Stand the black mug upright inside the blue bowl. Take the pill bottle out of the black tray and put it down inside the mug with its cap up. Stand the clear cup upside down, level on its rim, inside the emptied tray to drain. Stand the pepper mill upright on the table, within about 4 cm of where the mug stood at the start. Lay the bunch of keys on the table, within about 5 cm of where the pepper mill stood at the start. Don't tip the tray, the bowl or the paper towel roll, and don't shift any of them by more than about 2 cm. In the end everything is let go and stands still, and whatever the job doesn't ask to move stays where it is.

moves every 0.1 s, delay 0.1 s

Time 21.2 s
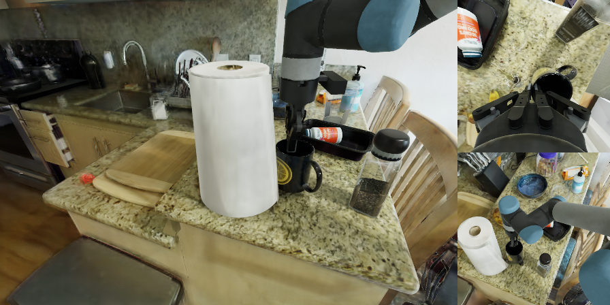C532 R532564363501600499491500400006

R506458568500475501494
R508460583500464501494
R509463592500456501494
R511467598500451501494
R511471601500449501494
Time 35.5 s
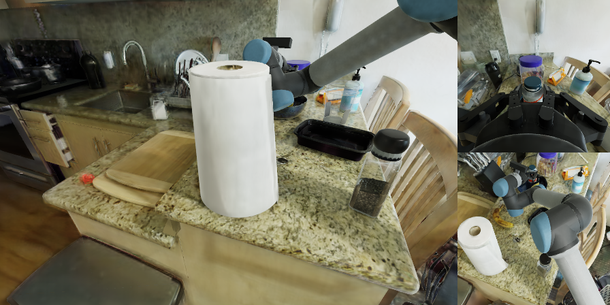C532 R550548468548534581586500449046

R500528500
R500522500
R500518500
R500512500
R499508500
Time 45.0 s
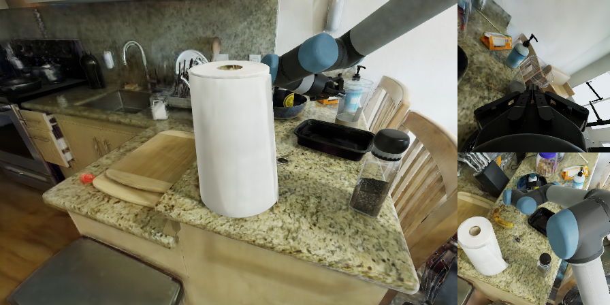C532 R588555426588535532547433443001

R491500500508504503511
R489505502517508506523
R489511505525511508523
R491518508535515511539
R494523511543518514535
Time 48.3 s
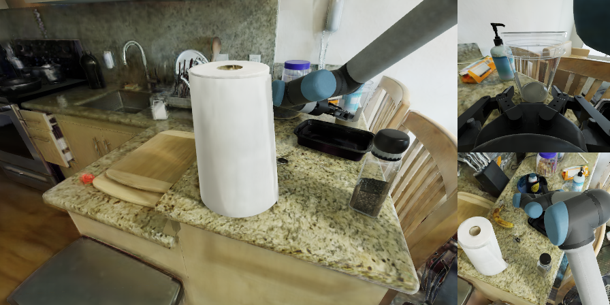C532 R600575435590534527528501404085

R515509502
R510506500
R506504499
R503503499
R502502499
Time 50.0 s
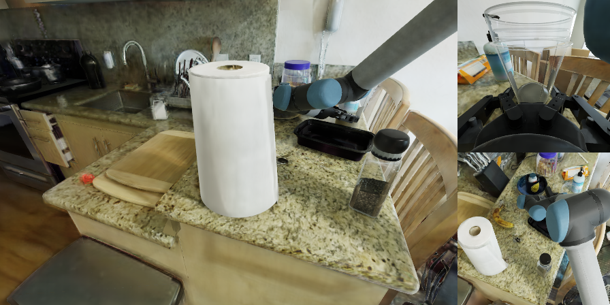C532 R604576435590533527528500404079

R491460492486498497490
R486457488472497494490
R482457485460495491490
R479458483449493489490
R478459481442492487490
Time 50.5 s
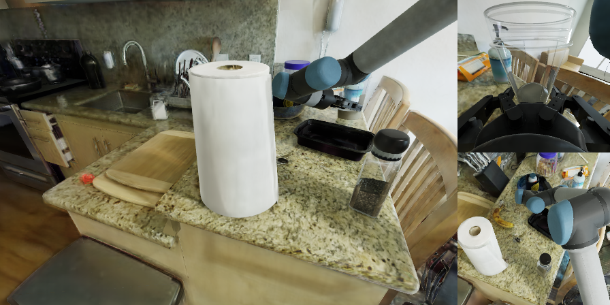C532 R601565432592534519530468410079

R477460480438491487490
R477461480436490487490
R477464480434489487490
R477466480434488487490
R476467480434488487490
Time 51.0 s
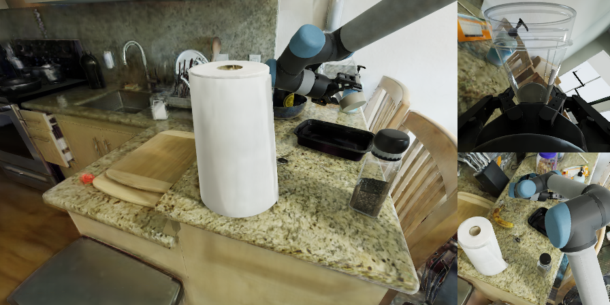C532 R595554425596528508528416454079

R476469480434487487490
R475470480434487486490
R475471480434486486490
R475472480434486484490
R475473480435485483490
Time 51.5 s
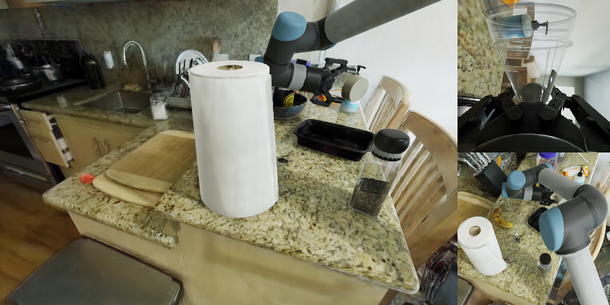C532 R589546419598518505517403515079

R474474479435486481490
R474476479436486480490
R473478479437487477490
R472479479437487475490
R471485478439489473490
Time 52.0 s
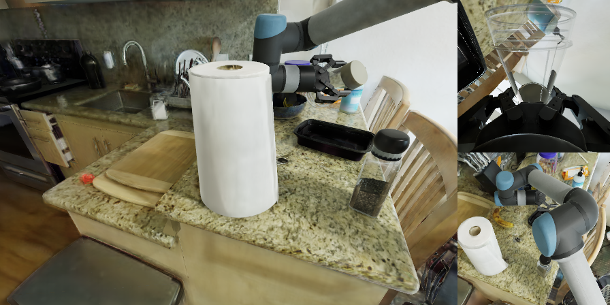C532 R582537412599499514488438577079

R470489478441490472490
R472503479447493472490
R475516482453494473490
R481528487466496480490
R486536491477497486490
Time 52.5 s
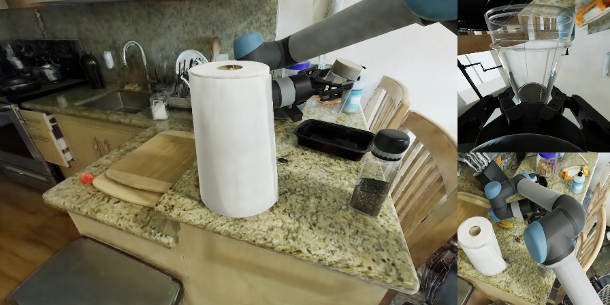C532 R576538406595483526472487595079

R490540495487498492490
R493542497494499496490
R495537498497499498490
R496533499
R497526499
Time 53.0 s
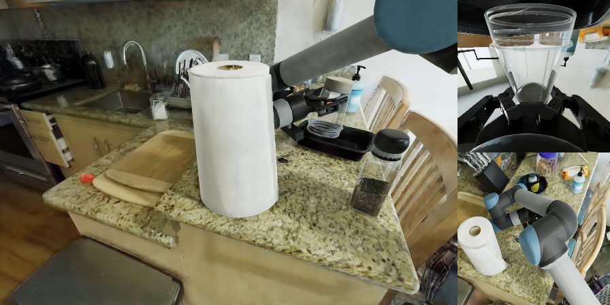C532 R574549405593479529470500595079

R497521499
R495516499
R492513498
R490510497
R488507497
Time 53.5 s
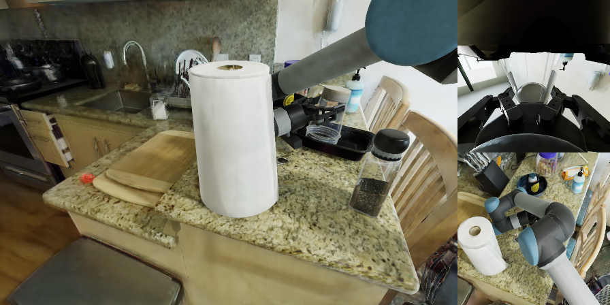C532 R573554405593479529470500595079

R487505497
R487505497
R490504497
R492504498
R494503498
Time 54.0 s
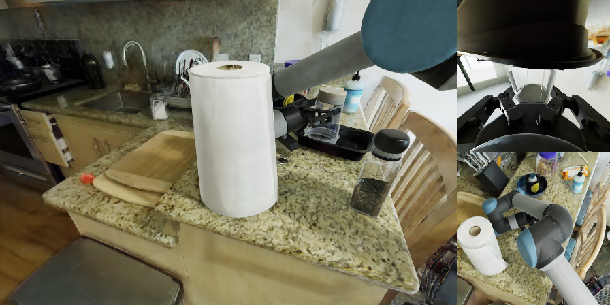C532 R570554404593479529470500595079

R496503499
R496503499
R497503499
R497503500
R498502500
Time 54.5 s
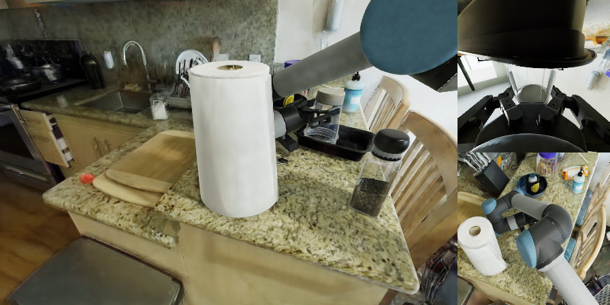C532 R569555404593479529470500595079

hold
hold
hold
hold
R501501500500500500514
R501501500500500500506
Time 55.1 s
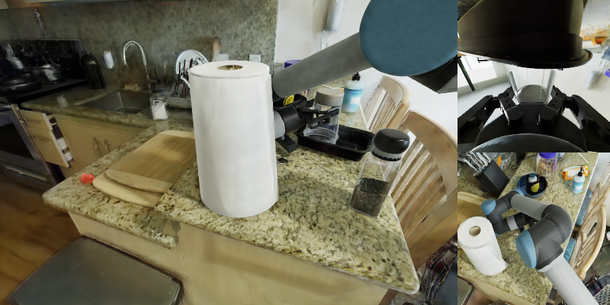C532 R569555404593479529470500595079

R500490500500500500506
R500478501500500500506
R501461500500500500506
R501444500
R501435491506506505500
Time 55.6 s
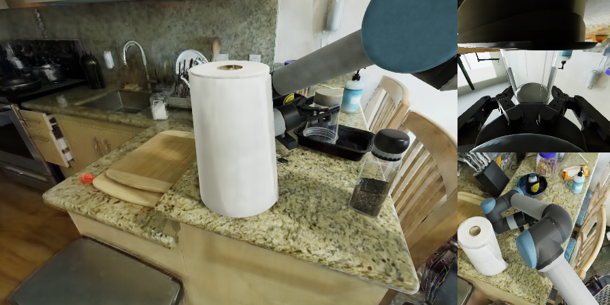C532 R569550404593479530470500595085

R501430483512512510500
R501438469522521518500
R500447459530529525500
R500460450536535530500
R500470444540538534500
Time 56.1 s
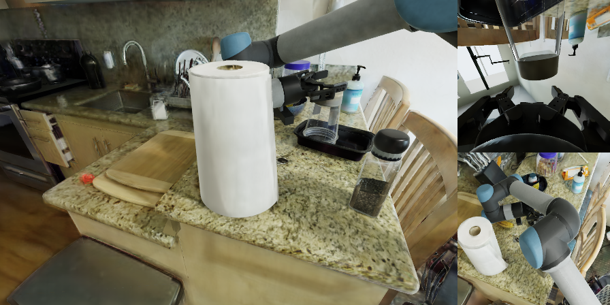C532 R569533396599490509489479597085

R499479441542540536500
R498485439543541536500
R498490438543542537490
R497494438543542537490
R497497438543542537490
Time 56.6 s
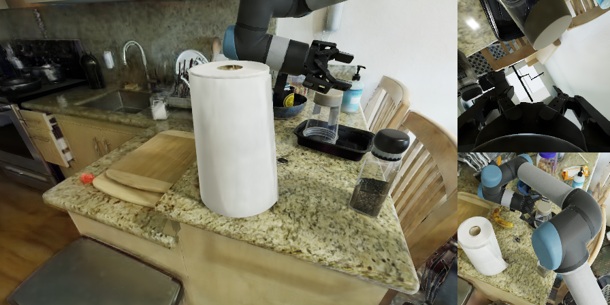C532 R569528375588537470546444569081

R497499438543542536490
R497501439543542536500
R497503439543542536500
R496505439543542536500
R497506440543542536500
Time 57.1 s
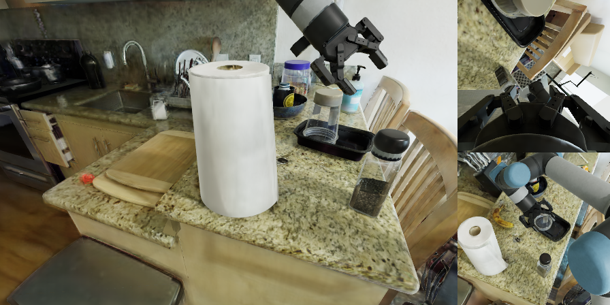C532 R568529359555576465584449521075

R497508441542541536500
R497509443540540535500
R498512445535535531500
R499514446530531527500
R500515455522522519500
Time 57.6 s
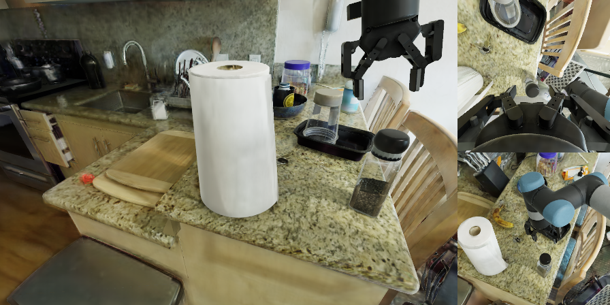C532 R566532341510599491594488467075

R501516463515515513500
R501513475508509507500
R501509484504505504500
R501505491502503502500
R501503494
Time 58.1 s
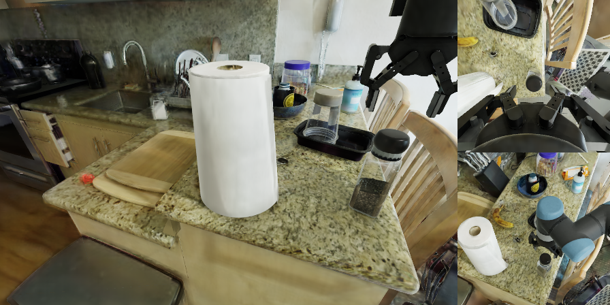C532 R566535334501600500590499457075

R502501496
R502501497
R502500498
hold
hold
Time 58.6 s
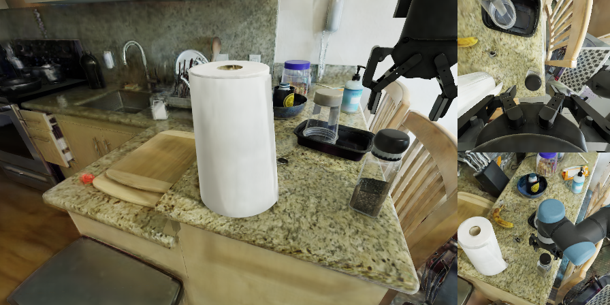C532 R567536333500600500590500456075

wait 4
R500510501
R500521502
R500532502
R500540501
R500538501
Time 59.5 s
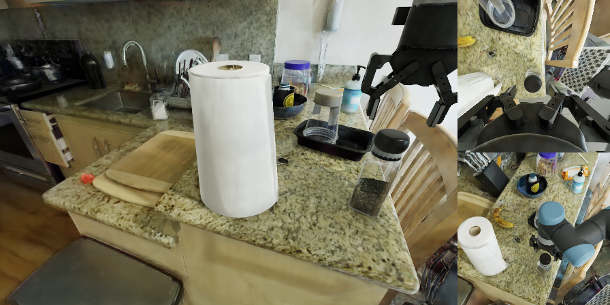C532 R567540333500600500590500456075

R500535501
R500525500
R500516500
R500509500
R500505500
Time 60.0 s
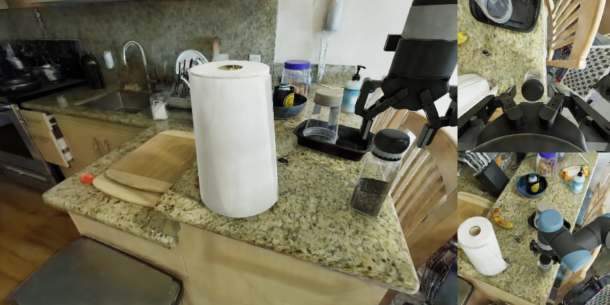C532 R567548333500600500590500456075

R500503500
R500502500
R500501500500500500460
R500501500500500500460
R500500500500500500460
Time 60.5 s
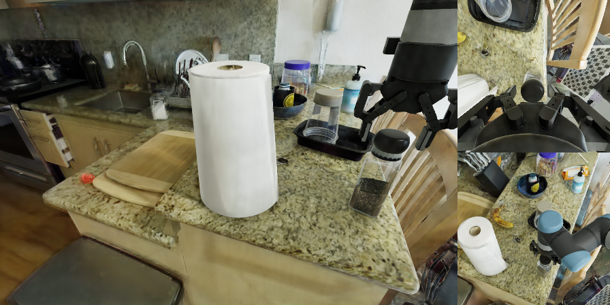C532 R567549333500600500590500456070

hold
R500500500500500500460
R500500500500500500460
R500500500500500500460
R501500500500500500460
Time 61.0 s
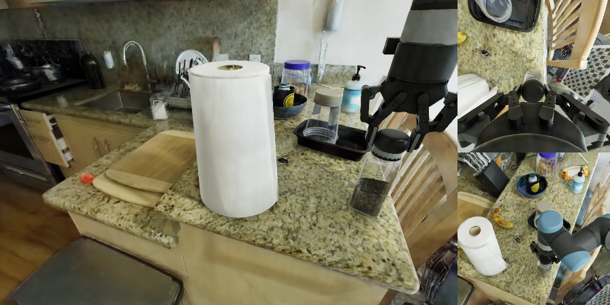C532 R567549333500600500590500456050

R498492501
R496485503
R481480510500507500490
R467476518500513500490
R452479526500520500490
R441483531500525500490
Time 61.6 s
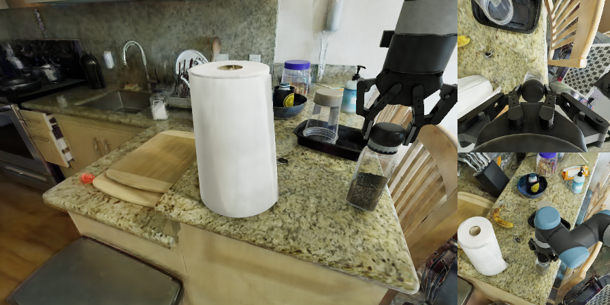C532 R562545335500600500587499450050

R434488534500529500490
R430493536501531500490
R430499535501531500490
R432504534501530500490
R443509528501523500490
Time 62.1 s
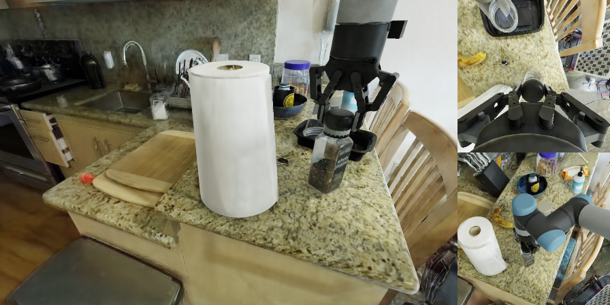C532 R543543345501600500568499426049

R454514523500517501490
R469515515500510501490
R480516510500506501490
R488513505
R493510503
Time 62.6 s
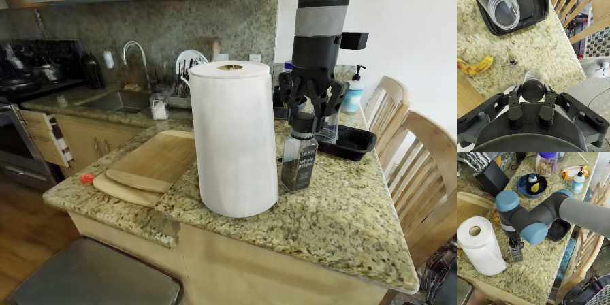C532 R533548351501600499556499417049

R495506501
R497503500
R500500500
hold
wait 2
R500500500500500500521
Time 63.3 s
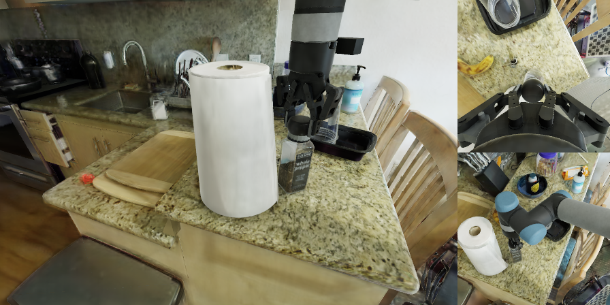C532 R532549351500600500556500417050

R500500500500500500521
R500490500500500500521
R500480500500500500521
R500462502500499500519
R500445506500497500505
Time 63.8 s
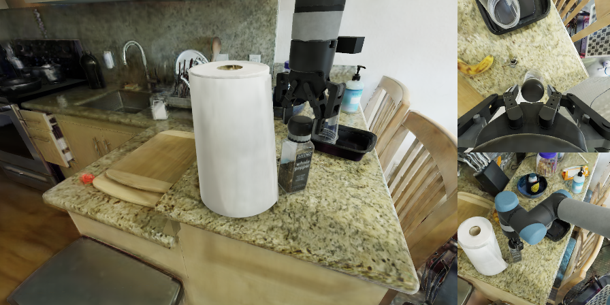C532 R532547351500600499556499417070

R501442522500493500500
R502443537501490500500
R503468556501485500482
R504493569501482501482
R504529568501480501482
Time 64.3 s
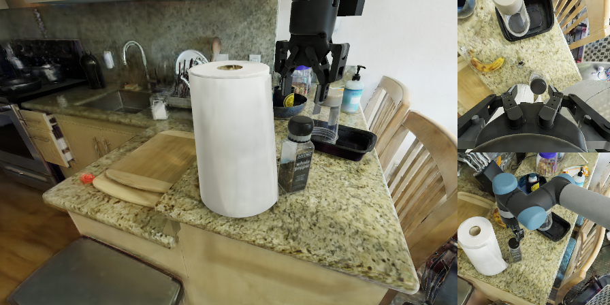C532 R532534360501600499564499423070

R504558562500479500490
R503576545500483500492
R502586530500488500500
R502583516500492500500
R501576508501496500500
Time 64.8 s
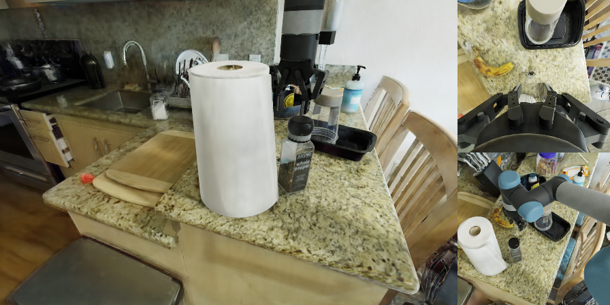C532 R533553375500600499576499435052

R501561504
R501547502
R501531501
R501518501
R500510500
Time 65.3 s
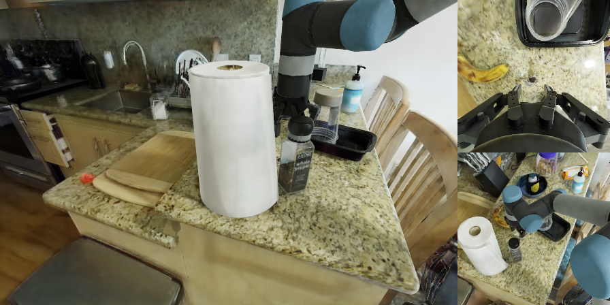C532 R533569376500600500577500437052

R500504500
R500502501
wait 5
R500510501
R500521501500499501500
R500530501
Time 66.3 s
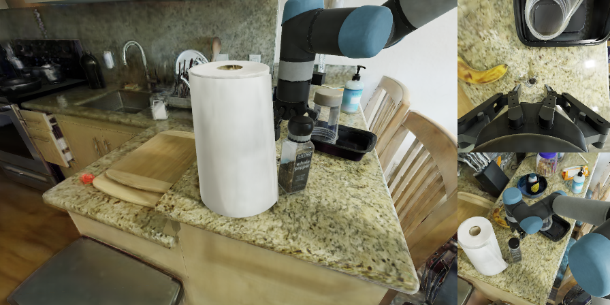C532 R533571376500600500578500437052

R500536500
R500534500
R500531499
R500522499
R500514499
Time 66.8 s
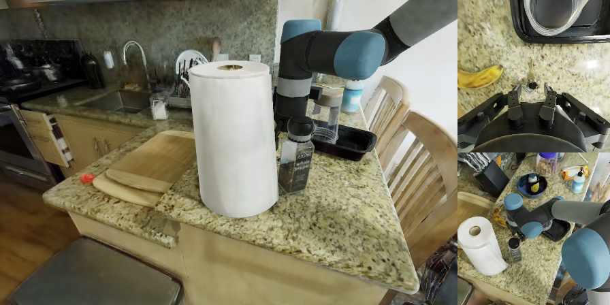C532 R533581376500600500578500437052

R501508499
R501504499
R501502499
hold
R500499500499500500460
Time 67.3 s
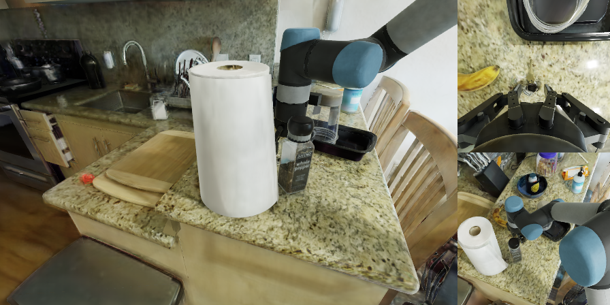C532 R533583376500600500578500437052

R500498500499500500460
R500498500500500500460
R499498501
R499498501500500500460
R499498501500500500473
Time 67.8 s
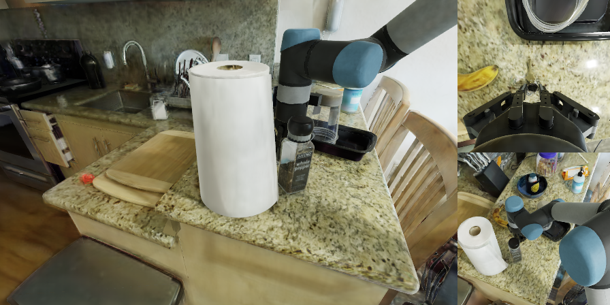C532 R533583376500600499578500437024

R499499501500500500476
R499499501500500500476
R499499501500500500476
hold
hold
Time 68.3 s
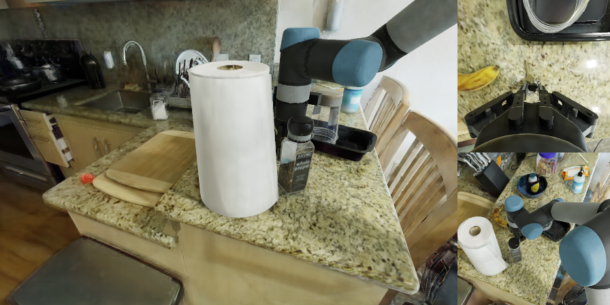C532 R533582376500600499578500437024

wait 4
R500490499
R500480499
R504469497
R508460495
R524461486
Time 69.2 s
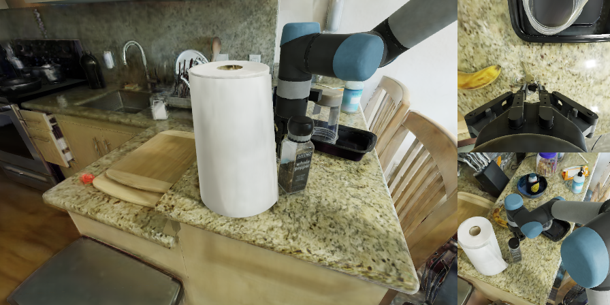C532 R533578376500600499578499437024

R540464477
R552473466
R561481458
R562490449
R561495443
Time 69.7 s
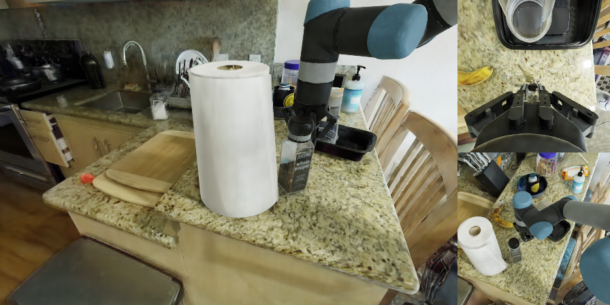C532 R547569368500600499578499437024

R555500437
R550504432
R543508428
R538511425
R531515429
